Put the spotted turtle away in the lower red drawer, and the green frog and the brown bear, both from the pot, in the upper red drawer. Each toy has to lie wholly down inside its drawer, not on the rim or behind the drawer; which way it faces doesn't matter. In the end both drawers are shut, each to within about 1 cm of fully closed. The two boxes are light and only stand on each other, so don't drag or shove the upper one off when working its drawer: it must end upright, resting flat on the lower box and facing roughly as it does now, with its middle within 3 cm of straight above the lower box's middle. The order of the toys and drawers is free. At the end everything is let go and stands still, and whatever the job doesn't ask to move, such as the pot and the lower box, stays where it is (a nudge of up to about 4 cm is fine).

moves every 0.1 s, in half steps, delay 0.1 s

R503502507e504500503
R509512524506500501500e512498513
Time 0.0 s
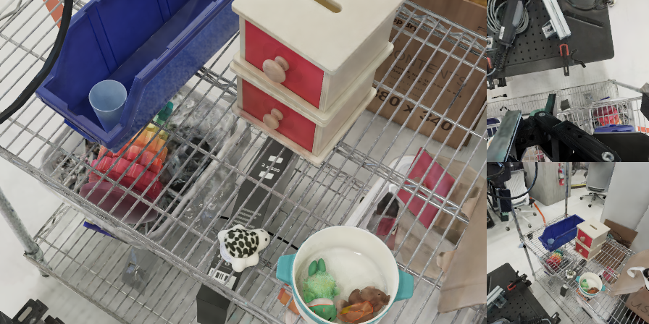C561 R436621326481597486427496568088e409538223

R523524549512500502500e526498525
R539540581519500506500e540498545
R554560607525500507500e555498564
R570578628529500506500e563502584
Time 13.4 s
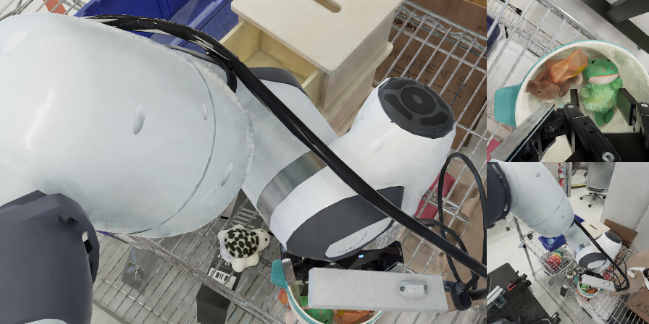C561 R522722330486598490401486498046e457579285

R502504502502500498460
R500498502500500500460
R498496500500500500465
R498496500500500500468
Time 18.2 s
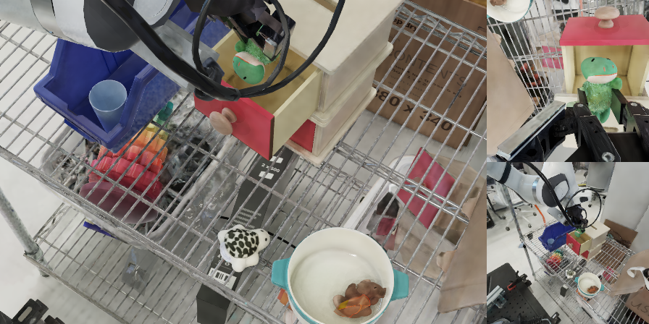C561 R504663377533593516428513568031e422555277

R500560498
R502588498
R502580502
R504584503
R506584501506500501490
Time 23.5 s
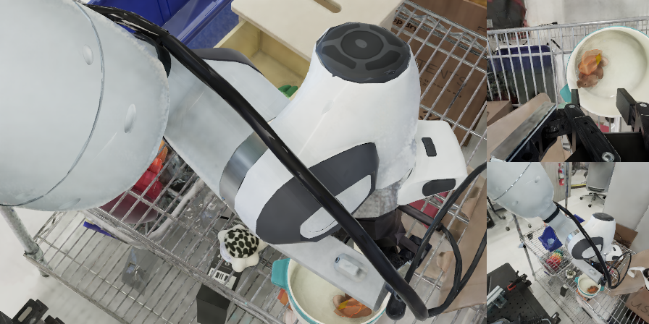C561 R532702330513599491421516560045e444567283

R511506504
R508506502
R504502501
hold
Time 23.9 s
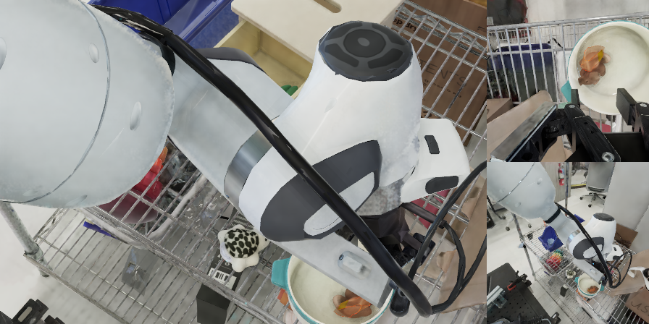C561 R533702330514599490421517560045e445568283

hold
R498496498
R498496498
R499498496
R499498496
R496498497
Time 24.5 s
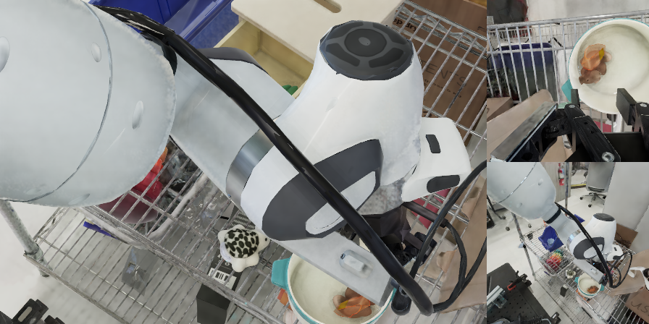C561 R534703331514599490422517560045e445569284

R496498497
R496498499
R496498499
R489528496498496502500
R483556493498494502500
R477584491498490502500
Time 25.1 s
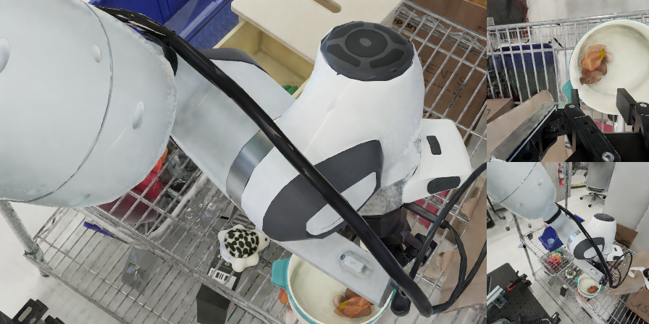C561 R534703330514599490422517560045e445569284

R482576496498490500500
R490580498500490498500
R500578498502490498500
R506570499504492499500
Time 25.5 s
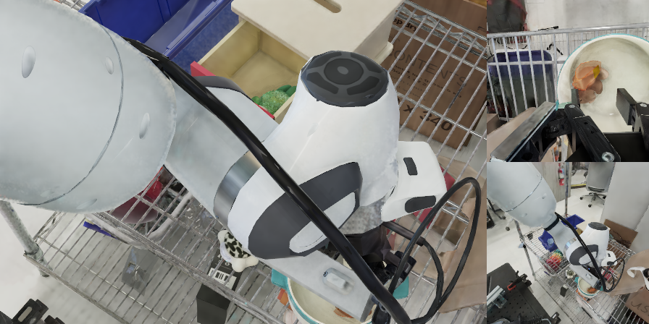C561 R530714329513598487421518558045e446574288

R512562500504492499500
R515542505504494499500
R514526511504494499500
R511512514504494499500
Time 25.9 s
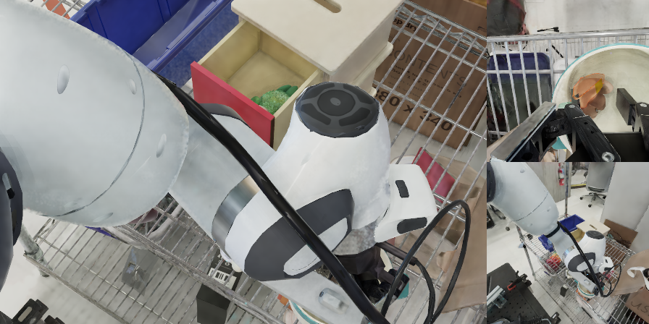C561 R530722327514598487420519557045e448578290

R509508514504494499500
R508506512504494501500
R506508509504494501500
R498508510507496505500
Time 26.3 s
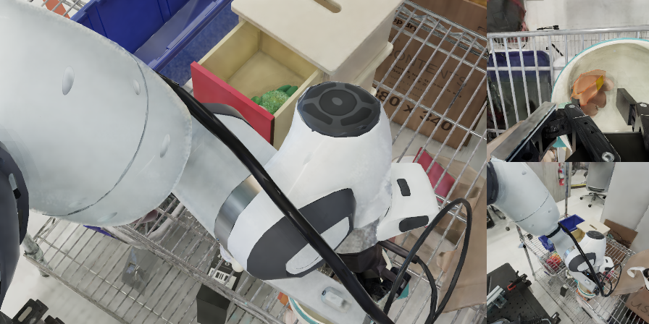C561 R531722328514598488420518557045e449579290

R488506510509498508500
R480502508510498512500
R474496509512498513500
R470490508511498514500
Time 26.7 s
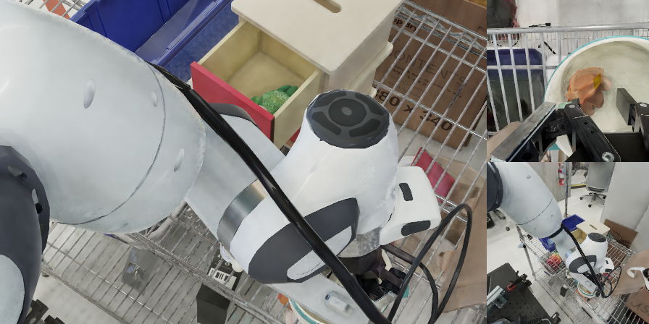C561 R530724329511599491419514556045e451579289

R466486508511500516500
R464484507511500516500
R460484504509500516500
R465484499506500513500
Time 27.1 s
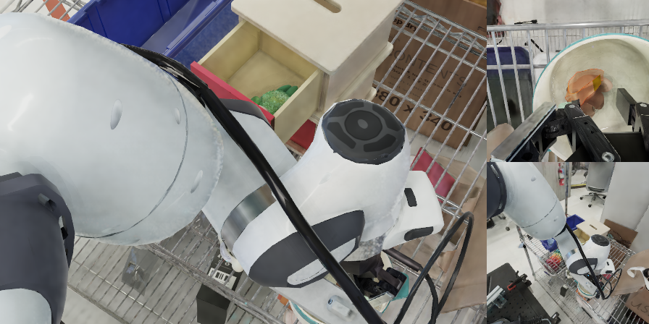C561 R528724332505600498418505557045e454578286

R469484494502500511500
R473486491500500508500
R473488491499498506500
R476468489499498506500
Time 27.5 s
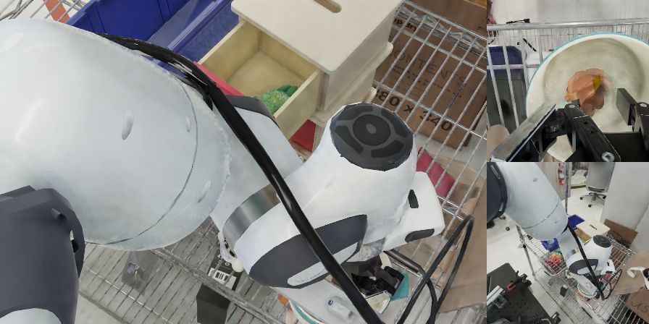C561 R527724333502600500418502557045e455577285

R476448489499500506500
R486450489
R496458487
R503474484
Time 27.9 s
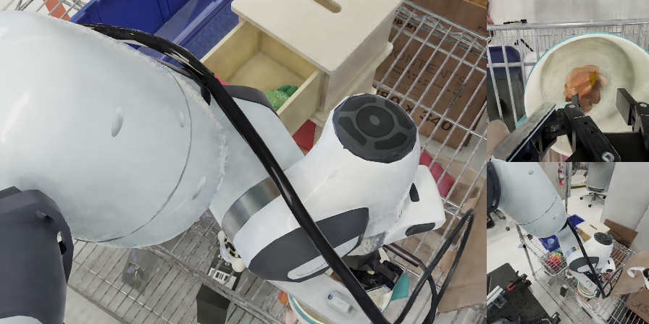C561 R526720333501600501418500557045e455575283

R508486479
R512492480
R511494484
R509494487
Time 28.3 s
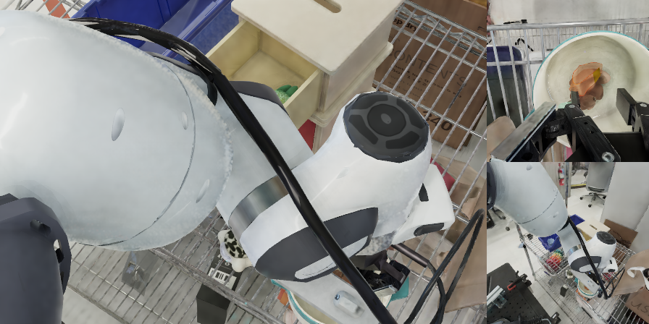C561 R527718332500600501418499557045e455574282

R506494491
R504494493
R501494494
R503494495
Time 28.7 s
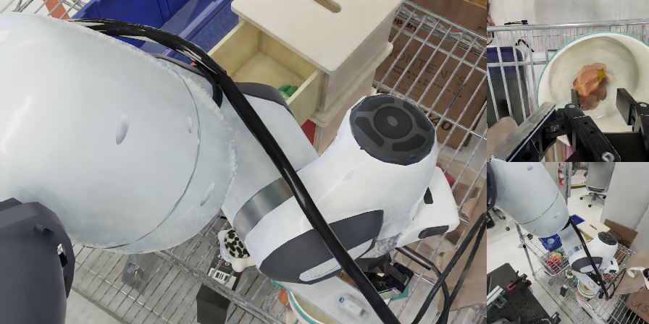C561 R528718332500600501418499557045e456574282

R501496496
R501496496
hold
hold
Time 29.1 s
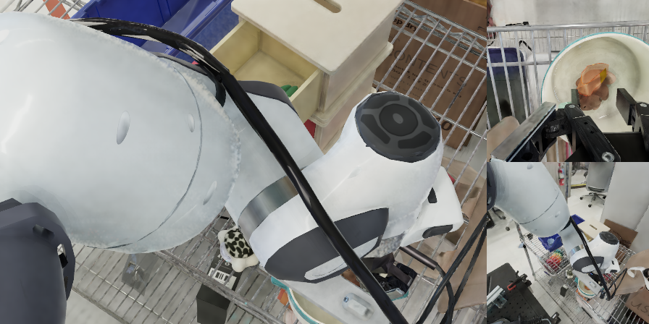C561 R528718331499600500418499557045e456574282

hold
hold
hold
hold
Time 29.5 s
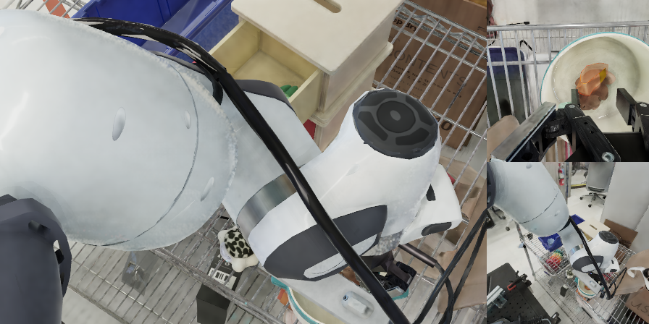C561 R528717331500600500417500556045e455574282

hold
R502504500501494486500
R505506503499486473500
R505520503500484469500
R500534502502486472500
R498544500502492480500
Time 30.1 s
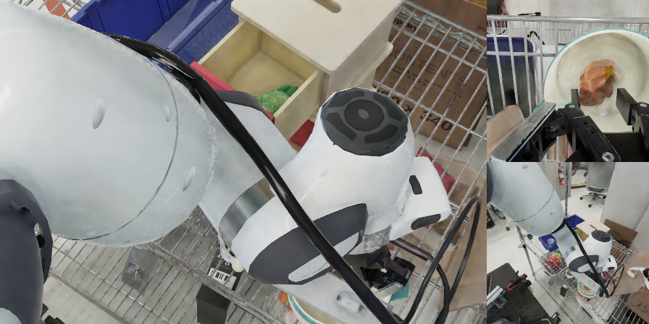C561 R529718332509600499414508551045e453574284

R505552495500496488500
R511542494500498492500
R515530497501500494500
R514518503503500495500
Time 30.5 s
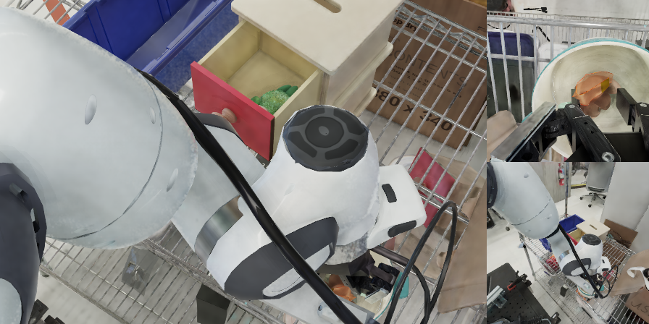C561 R527723331514599499414512549045e451576286

R515512507503500495500
R513510507
R513512505
R511512504
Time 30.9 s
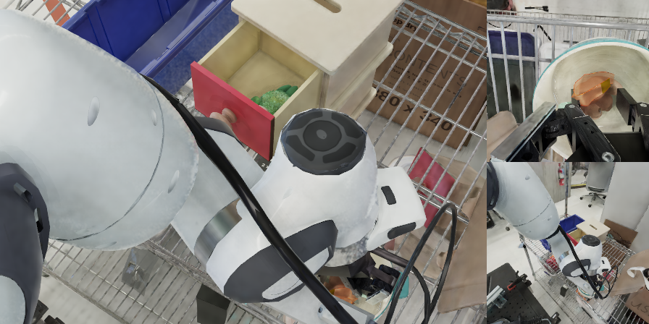C561 R528723331515599500414513549045e452577287

R507512504
R505508503500500498460
R503504505500500500460
R501502504502500500460
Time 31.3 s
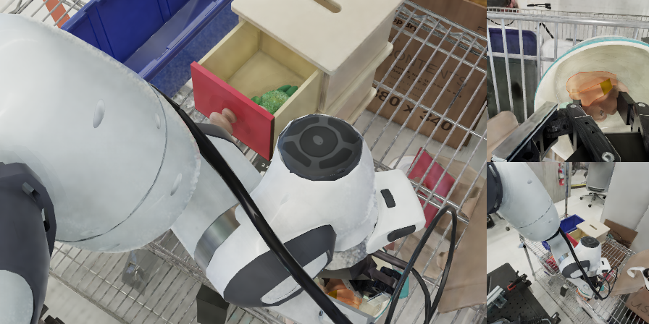C561 R529725331517599500414515549042e452578287

R500500502502500500467
R498500500500500502476
R493506495499500504484
R486460497499500504486
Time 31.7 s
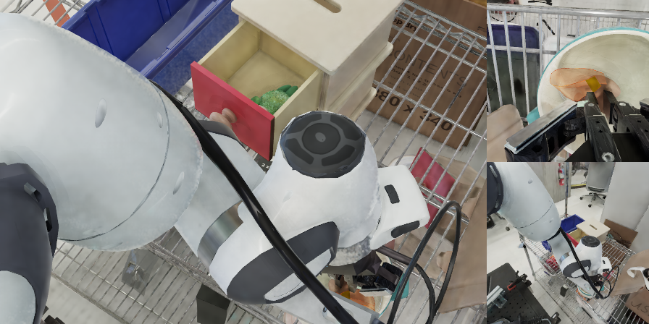C561 R531724332518598501414515549013e452578287

R484414501499500504487
R480372517502500509488
R476338530504498511493
R470324547507498516493
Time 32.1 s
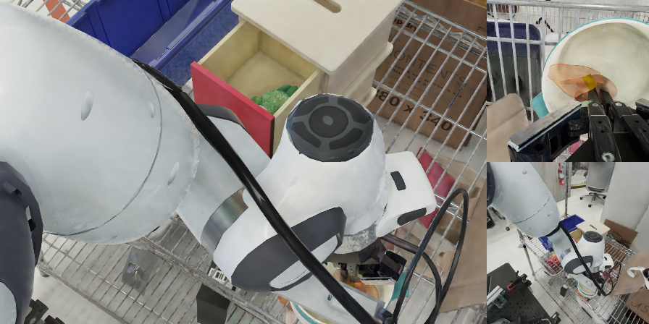C561 R531717335516599502414513549007e451574285

R473366533506498513493
R473374542506498513493
R470382549506496513493
R467374565507496516493
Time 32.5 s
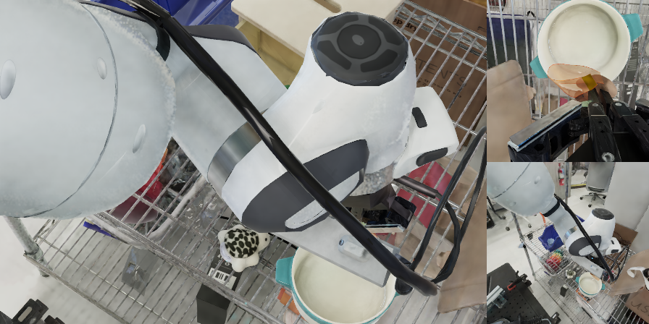C561 R529697342510599507413506549007e447564278

R456366579509496516493
R446362589511498516493
R432372597511498514493
R419386602511500514493
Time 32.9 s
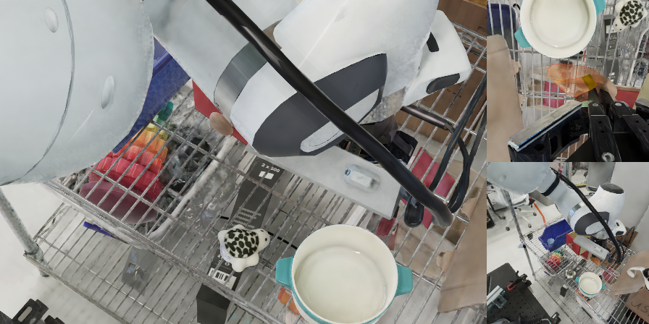C561 R525679354504599511412498547007e445560275

R412420595509500514493
R412450586506500511493
R418472573504500511493
R437484553502500509493
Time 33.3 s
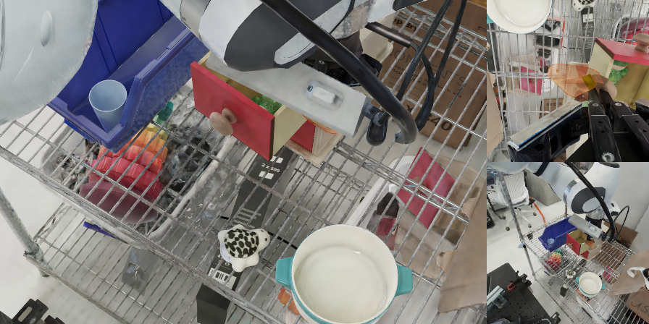C561 R514668368500599516412492547007e441558274

R448492545503500507493
R456496538503500507493
R458498537503500507493
R460498535503500507493
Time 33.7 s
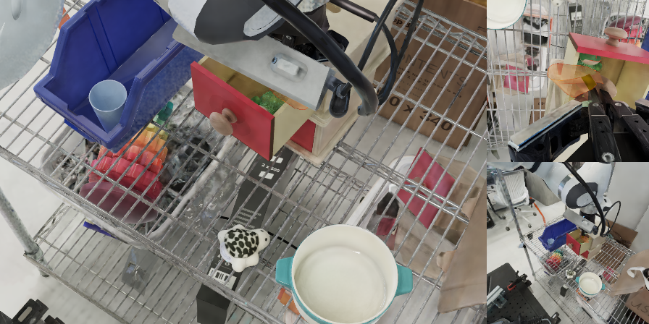C561 R508668374498599517412490546007e440558276

R465498534
R470496529
R472496527
R475496526
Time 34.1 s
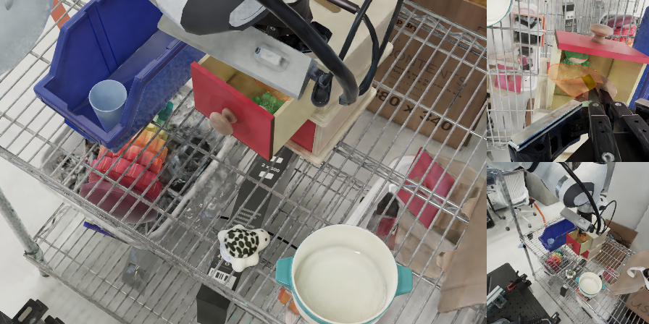C561 R504669377496598517412489546006e439559277

R475494524
R475494524
R478494520
R482494517
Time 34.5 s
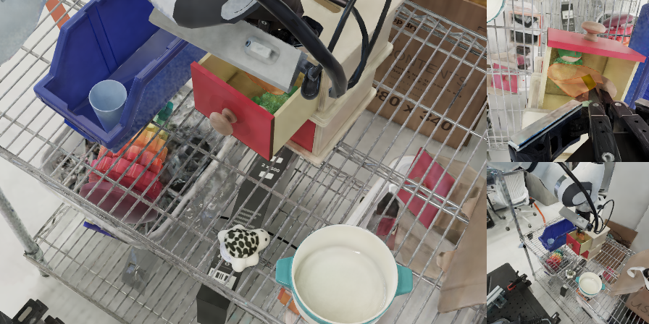C561 R502669380496598517412488546006e439560278

R485492513
R488492510
R488492510
R488492510
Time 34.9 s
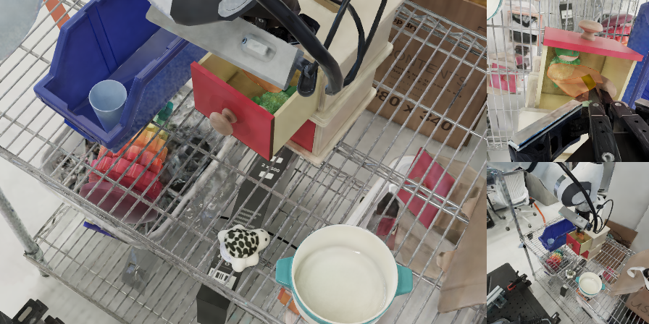C561 R501669380496598517412488546006e438560278

R488492508
R493494503
R498498500
R501500496
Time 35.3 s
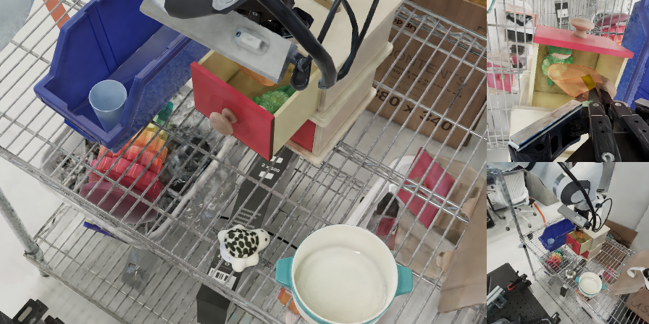C561 R499668382495598518412487546006e438560279

R503500496
hold
hold
hold
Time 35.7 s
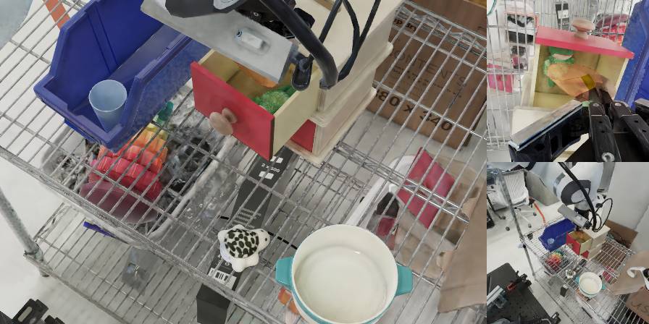C561 R500668382495598518412487546006e438560279

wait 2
R497530495
R496560489
R494576487
R496586489
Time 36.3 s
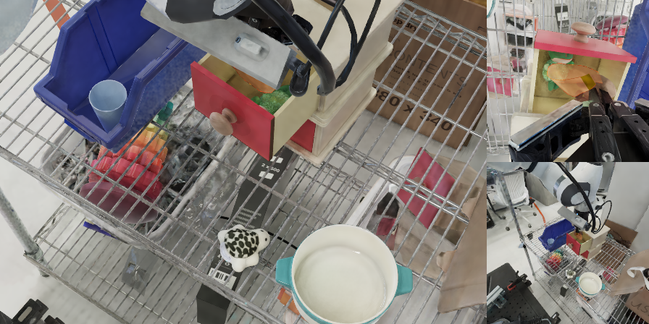C561 R499672381494598517413487547006e438561280

R495584495
R492568500504496499494
R491556504506496499494
R495532503506496499494
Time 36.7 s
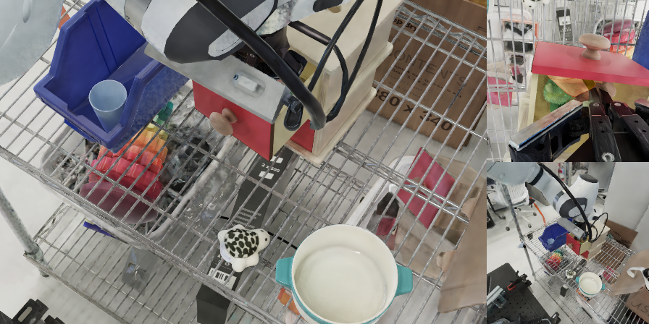C561 R499683380494599516413487547006e439565283

R498514502507498497494
R500502500507498497494
R500498500506498499494
hold
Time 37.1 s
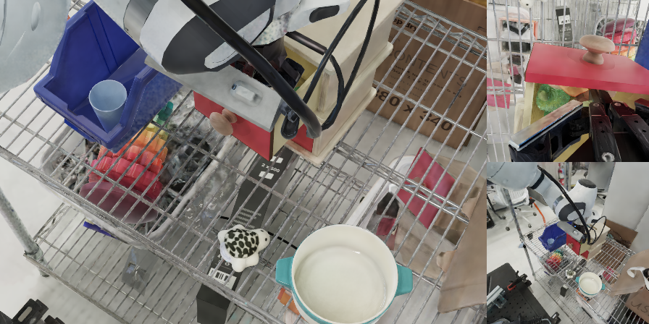C561 R498687380494598516413487547006e439567285

hold
R497498495504498499539
R497498493502498498539
R500496492502498500538
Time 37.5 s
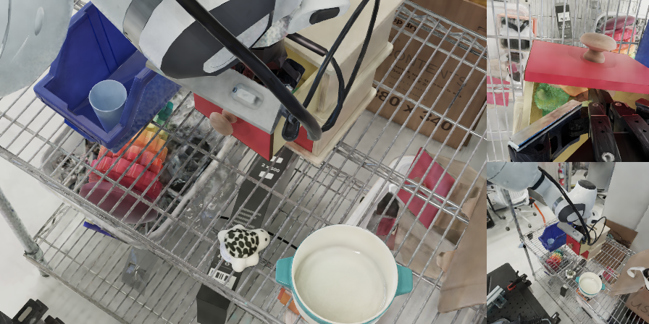C561 R498688381494598518413487547007e440567285

R506494489500498500529
R504444489504506493521
R500396488507514485512
R474370458504520482500
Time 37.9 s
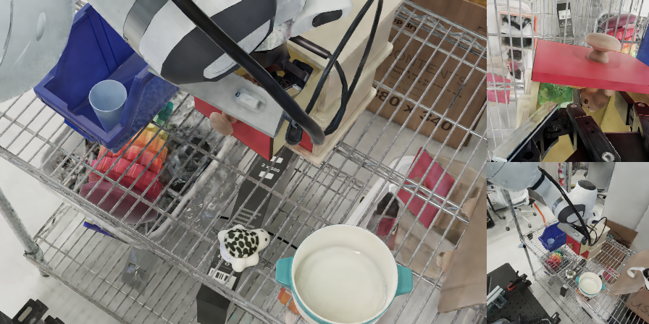C561 R500686381496598520412487546044e439564283

R447362426500522482500
R433390407502524478512
R430420399509526475512
R442454411508522481511
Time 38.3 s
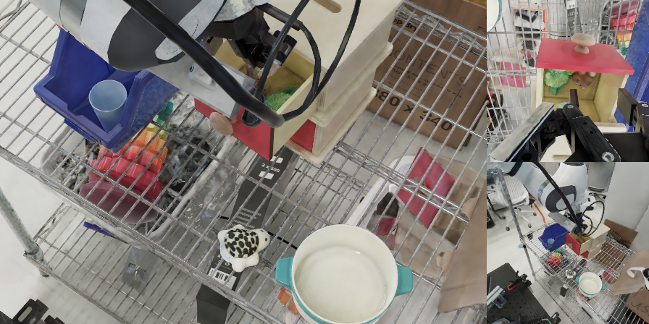C561 R495667375509597523416494554051e431553272

R459506429514522480500
R480542449519522477500
R500574471516518481500
R504592489509512487500
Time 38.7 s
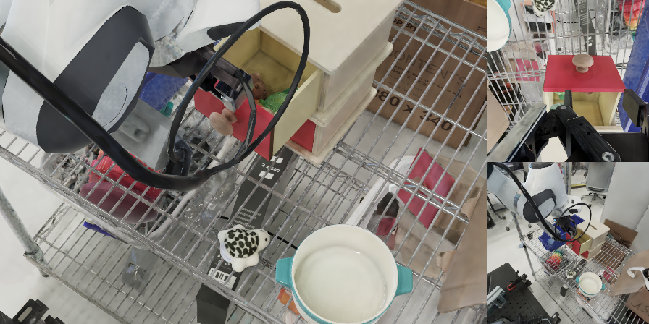C561 R489667366521593530421498561058e426546262

R515596507504508491500
R519576518501508494500
R537566542501506496500
R551556559500506498500
